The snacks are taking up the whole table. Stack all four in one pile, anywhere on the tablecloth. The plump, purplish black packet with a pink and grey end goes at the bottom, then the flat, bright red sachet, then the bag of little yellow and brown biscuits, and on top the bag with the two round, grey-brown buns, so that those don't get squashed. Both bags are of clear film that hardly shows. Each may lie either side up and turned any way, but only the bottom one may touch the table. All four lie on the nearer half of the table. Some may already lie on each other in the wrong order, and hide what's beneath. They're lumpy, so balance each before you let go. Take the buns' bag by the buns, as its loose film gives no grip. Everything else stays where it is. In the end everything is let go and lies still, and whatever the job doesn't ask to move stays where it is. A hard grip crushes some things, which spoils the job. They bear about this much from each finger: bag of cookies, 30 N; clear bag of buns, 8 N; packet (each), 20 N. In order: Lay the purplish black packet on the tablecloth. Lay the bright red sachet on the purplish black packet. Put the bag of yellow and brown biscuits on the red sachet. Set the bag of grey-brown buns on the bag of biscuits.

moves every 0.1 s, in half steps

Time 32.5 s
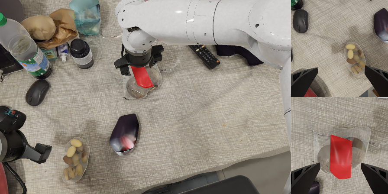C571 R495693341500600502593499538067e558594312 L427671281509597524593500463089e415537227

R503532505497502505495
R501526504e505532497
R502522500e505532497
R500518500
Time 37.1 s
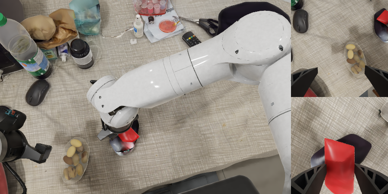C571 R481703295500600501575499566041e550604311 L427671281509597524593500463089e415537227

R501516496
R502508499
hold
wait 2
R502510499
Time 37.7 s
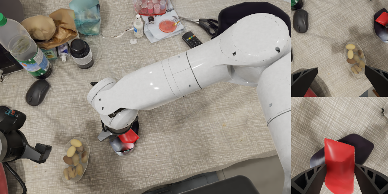C571 R481704295500600501575499566041e550606310 L427671281509597524593500463089e415537227

R502516499499500498500
R502516499
R500514498
R500514498
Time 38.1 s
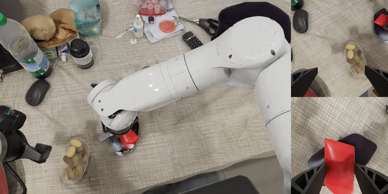C571 R481707295501600500575499566041e549607310 L427671281509597524593500463089e415537227

R502510499
R502510500
R500512500
R502508500
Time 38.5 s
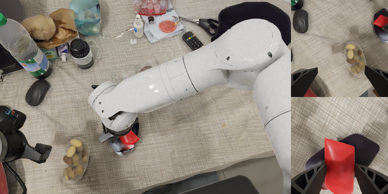C571 R481709295501600500575499566041e548608309 L427671281509597524593500463089e415537227

R502504500498500500520
R500502500498500500520
R502500500500502500512
hold
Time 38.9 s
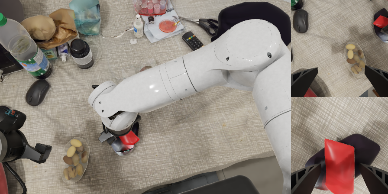C571 R481709295501600500575499566060e548608309 L427671281509597524593500463089e415537227

hold
hold
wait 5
R498490500
R498478500
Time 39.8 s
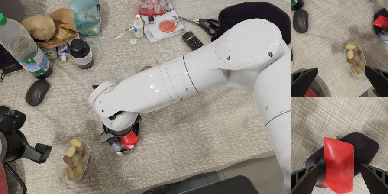C571 R482708294502600499575499566060e549607310 L427671281509597524593500463089e415537228

R499454504 L507516498496494501500
R501434504 L514534495491490502500
R534428514503498503500 L530574487478480505500
R569432523505498505500 L542606479468470507500
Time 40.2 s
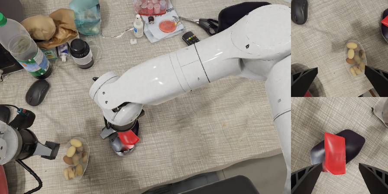C571 R486696296500600500575499566060e557600311 L429680280503599516597501476089e413543237

R605444533507500506509 L560616471468476503500
R621454537510500509509 L565612468472482504500
R631460536508502508510 L554576472483492502500
R632460532508502508506 L544544478494500499500
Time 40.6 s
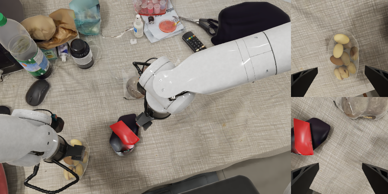C571 R510686304494600507575499567072e586592307 L440698276500600502599500487089e414558257

R632458534509502506508 L523518489
R632460532509502506506 L510506492
R629460535508504508508
R630460533506504510506
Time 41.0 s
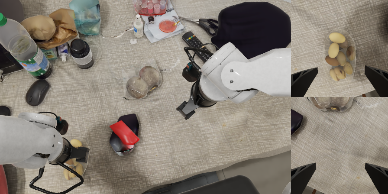C571 R537677311489599513574499567082e615590287 L442699275501600501599499487089e414560258

R624462534508504508508
R618464532508506508505
R573476522510508509500
R537488509505506505500
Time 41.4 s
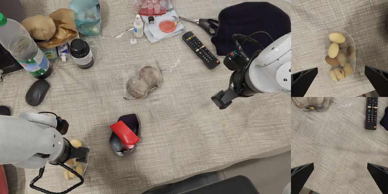C571 R555672317485597520576498565088e629593263 L442699275501600501599499487089e414560258

R513494499496496499500
R523490508e501464494
R519492509
R515494508e500480498
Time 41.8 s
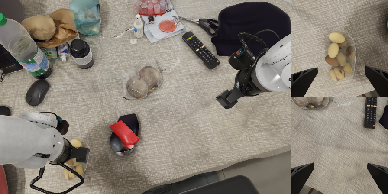C571 R558671317484597519575499566088e630589261 L442699275501600501599499487089e414560258

R507496506
hold
hold
Re502506492
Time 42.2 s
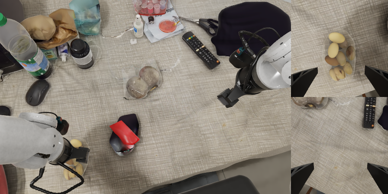C571 R559670317485597519575499566088e630588261 L442699275501600501599499487089e414560258

Re502508492
Re502508492
Re502508492
Re502508492
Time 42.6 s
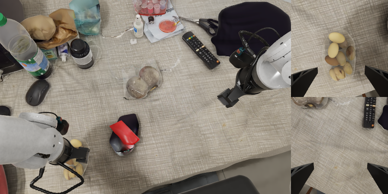C571 R559670317485597518575499566088e630588261 L442699275501600501599499487089e414561259

Re502508492
L499528498498502501500
L497548497
L497552495
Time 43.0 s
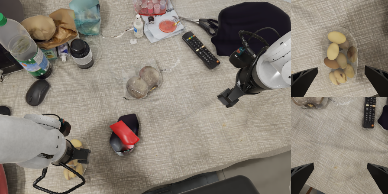C571 R559670317485597519575499566088e630588262 L442704275500600500599500486089e415564261

L499530496
L499524498
L497526503
L500526502
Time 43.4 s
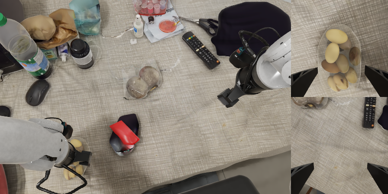C571 R559670317485597519575499566088e630588262 L441711274500600500599500486089e415570264

L500522502
L499518504
L500514502
L501512504
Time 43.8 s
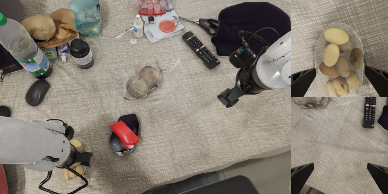C571 R559670317485597519575499566088e630588262 L441714274500600500599500486089e415573266

L501512504
L499510504
L500510502
L499508504e514502512
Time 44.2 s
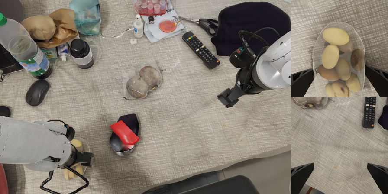C571 R559670317485597519575499566088e630588262 L442716274500600500599500486089e415575266

L499504504e512498511
L495502503
L495500503
L497500503
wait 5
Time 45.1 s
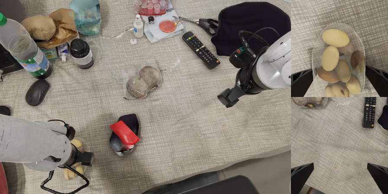C571 R559670317485597519575499566088e630588262 L442716274500600500599500486089e417575268

L500500500500500500495
L500500500500500500495
L500500500500500500490
L500500500500500500490
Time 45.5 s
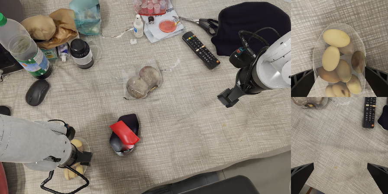C571 R559670317485597519575499566088e630588262 L442716274500600500599500486080e417575268

L500500500500500500490
L500500500500500500490
L500500500500500500490
L500500500500500500491
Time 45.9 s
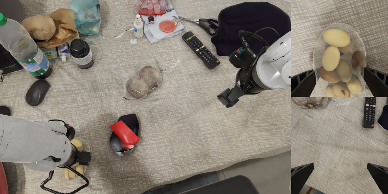C571 R559670317485597519575499566088e630588262 L442716274500600500599500486075e417575268

L500500500500500500495
L500500500500500500495
L500500500500500500495
L500500500500500500505
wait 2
L500486500
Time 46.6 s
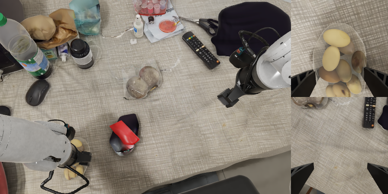C571 R559670317485597518575499566088e630588262 L441716275500600500599500486075e417573267

L500472500
L500444498
L500420500
L519410517502502500500
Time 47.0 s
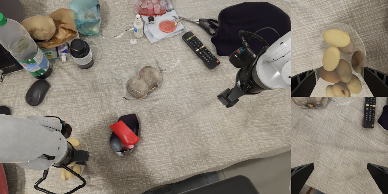C571 R559670317485597518575499566088e630588262 L442704274500600499599500486075e417564264

L539410528
L581440548502512500500
L612472564502520500500
L628494566502522499500
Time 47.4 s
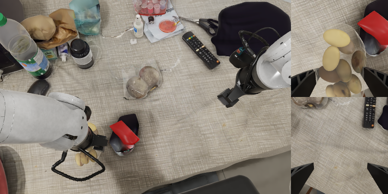C571 R559670317485597518575499566088e630588262 L456694283500600500598500480075e424557265

L628502559500520500500e568532558
L611510551498516500500
L600518545500512498500
L563522528
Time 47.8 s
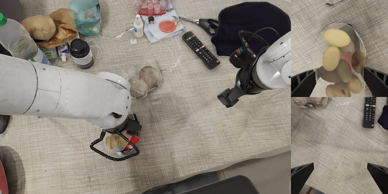C571 R559670317485597518575499566088e630588262 L478695294500600501596500470075e438563276

L538522511
L512512503
L506504499
hold
